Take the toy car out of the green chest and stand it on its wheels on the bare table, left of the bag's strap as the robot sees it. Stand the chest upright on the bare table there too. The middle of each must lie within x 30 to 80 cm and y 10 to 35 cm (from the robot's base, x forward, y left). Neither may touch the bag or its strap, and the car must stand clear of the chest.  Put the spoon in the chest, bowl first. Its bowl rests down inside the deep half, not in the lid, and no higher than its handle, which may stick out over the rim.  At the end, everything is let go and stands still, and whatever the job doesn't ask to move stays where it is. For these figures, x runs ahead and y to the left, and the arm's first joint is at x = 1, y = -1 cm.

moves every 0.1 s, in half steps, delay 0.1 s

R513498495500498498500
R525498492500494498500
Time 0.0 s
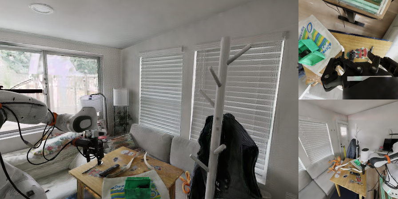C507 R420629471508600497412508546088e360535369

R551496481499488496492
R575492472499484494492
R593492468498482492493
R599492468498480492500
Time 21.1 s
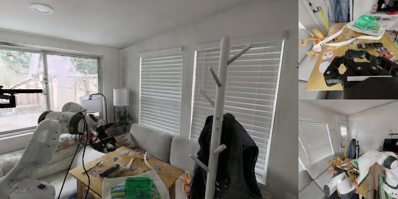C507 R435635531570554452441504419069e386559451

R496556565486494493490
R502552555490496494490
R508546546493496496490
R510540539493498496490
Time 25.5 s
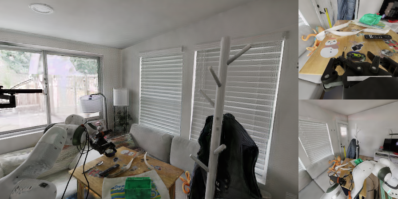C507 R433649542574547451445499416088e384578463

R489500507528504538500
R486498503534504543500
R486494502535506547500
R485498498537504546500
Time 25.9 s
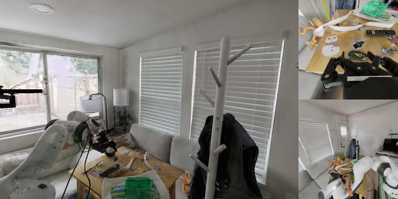C507 R433649544564564457444500417088e388570459

R485500498536504544500
R484504494534504545500
R484506494534504545500
R484506494534502545500
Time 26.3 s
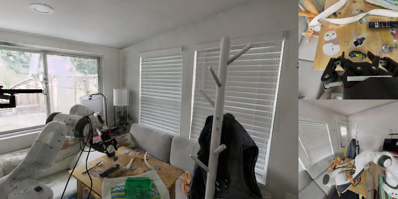C507 R432649545545584470441502419088e395560450

R486504495532500545500
R488502495532500545500
R489500497532500545500
R487500497534500545500
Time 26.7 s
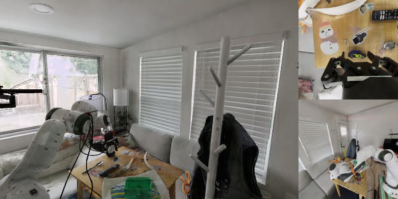C507 R431650545524596484438502421088e401552440

R487498499534498545500
R487498499536498542500
R490496501536498542500
R490496502536498542500
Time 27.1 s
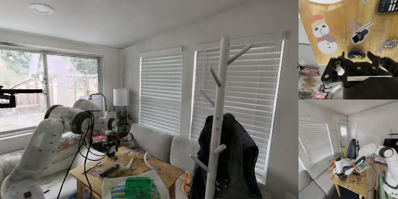C507 R430650544501600501436501423088e405547432

R490496502536500542500
R491498506536500542500
R491498506536500542500
R494498510535498539500
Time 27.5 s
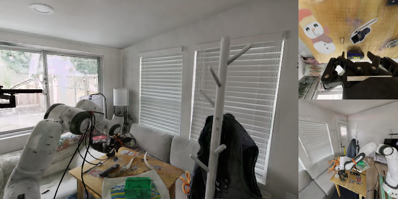C507 R429651544478596517435499424088e409545426

R495496512534498535500
R496494516524498523500
R496494517518498512500
R493494522512496505500
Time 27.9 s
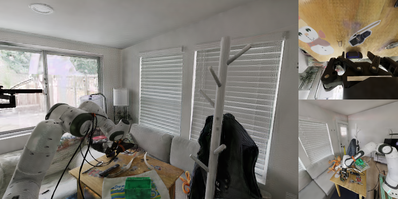C507 R430652542463588529434497425088e413545422

R492492525509496504500
R494492524509496502500
R498492523509498502500
R501494520507498502500
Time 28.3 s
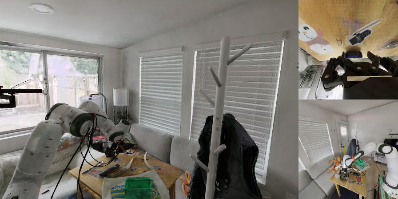C507 R428651543463588531434499425088e413545422

R503496514
R505498511
R504498509
R502498508
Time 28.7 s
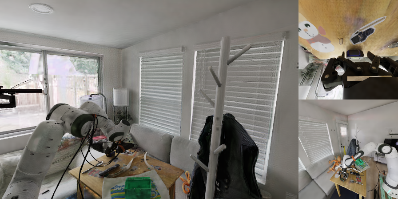C507 R429651545462587533435500424088e414545422

R499498504
hold
hold
hold
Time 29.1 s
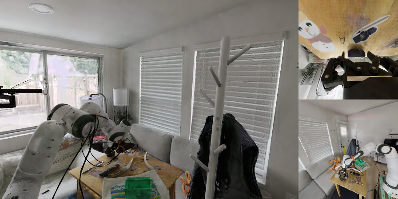C507 R429651546462586533435500424088e414546422

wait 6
R499500496498500500460
R499500496498500500460
R500500498500500498460
R501498498500500498460
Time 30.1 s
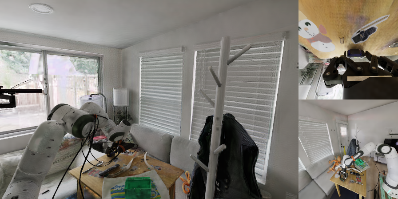C507 R428651545461586533435500424067e414546422

R501500498500500498460
R501500498500500498460
R501500498500500498460
hold
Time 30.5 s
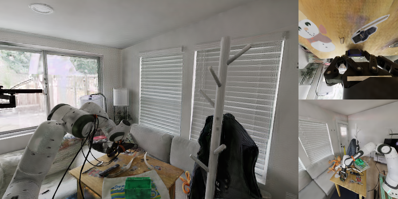C507 R428651545461586533435500424067e414546422

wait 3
R501496498494500493490
R501492498488500487490
R501486498479502474490
R501480498471502466490
R502480500465502461490
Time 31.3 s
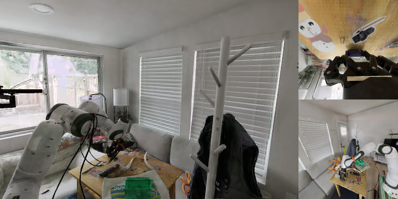C507 R429651545468591527436500423067e412545423

R502482500465504460490
R506488500465504460490
R509496502465504460490
R511502503465504460490
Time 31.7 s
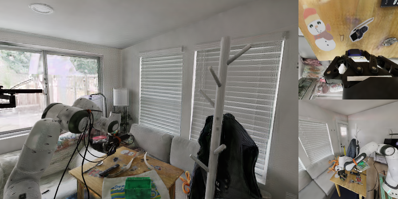C507 R428648544490599509437501423067e405544427

R512506507465506461490
R511512512465506461490
R510518516463506462490
R509522520463504462490
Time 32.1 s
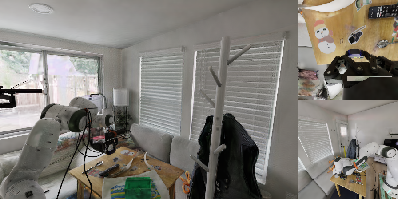C507 R429645541512599491436501423067e401546433

R508524523465504461490
R508524525465504461490
R508524523465504461490
R508524523465504461490
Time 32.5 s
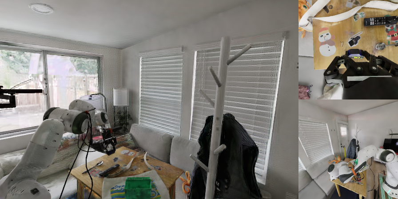C507 R430645540536589471436500423067e396554444

R508526523465504461490
R508530523465504460490
R505536521465504460490
R504542522468504463490
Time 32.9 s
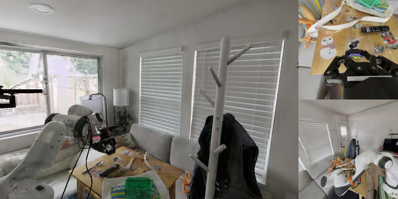C507 R431644540551575458436500423067e391564454

R504544522471504466490
R505542519480504478490
R506536517489504490490
R508528514496504499490
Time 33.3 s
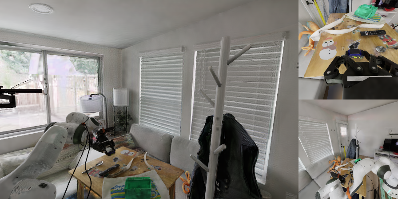C507 R430647542563557448436501423067e385577463

R509520512
R508516508
R506520507
R503524505
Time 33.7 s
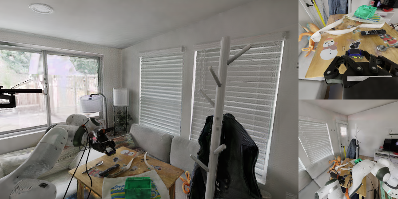C507 R431647542563557447435502424067e384580464

R503520503
R503514503
R500504502
hold
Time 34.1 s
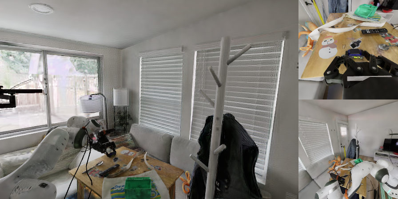C507 R431650543562557446435500424067e384583466

hold
hold
hold
R500498498500498500521
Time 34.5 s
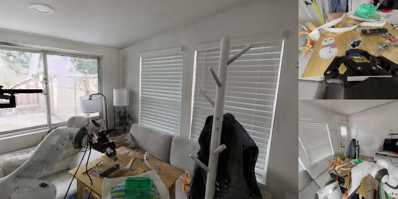C507 R431650543562557446435500424067e384584466

R500498498500498500521
R500498498500498500521
R500498498500500500515
R501498498500500498506
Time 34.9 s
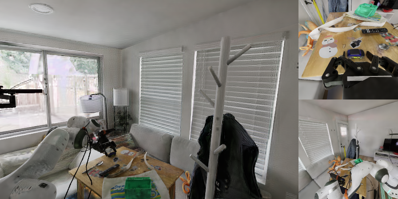C507 R431650543562558446435499424085e385584466

R501498498
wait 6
R498482500504506501500
R496468501509510502500
R490448501517522502500
R485434500526532504500
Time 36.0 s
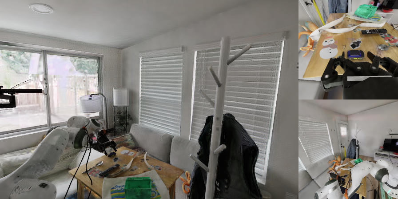C507 R431647543561558446433502426088e385582465

R477440489531540507500
R471448483534542510500
R467464469535544509500
R462476458535546509500
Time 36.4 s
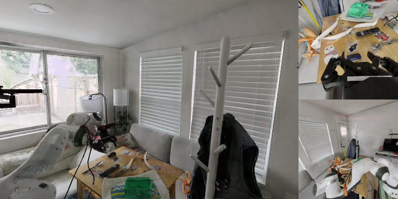C507 R430638542552565445422510438088e386579463

R459486446535546509500
R460492442537546509500
R459492436537546509500
R458490432537546507500
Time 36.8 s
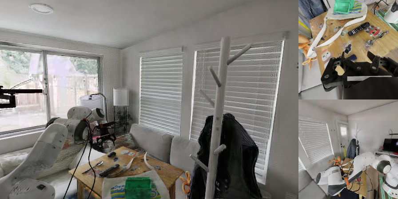C507 R426635536538576447410516459088e390567456

R457492429537544507500
R456494427536544505500
R456496425536546505493
R456498425537546507493
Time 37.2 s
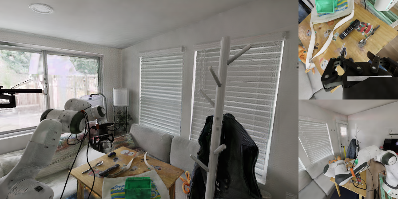C507 R420633527524587456403519485087e392551441

R456500425537546507483
R458500424537546507489
R458502424539548507480
R456502425539548507490
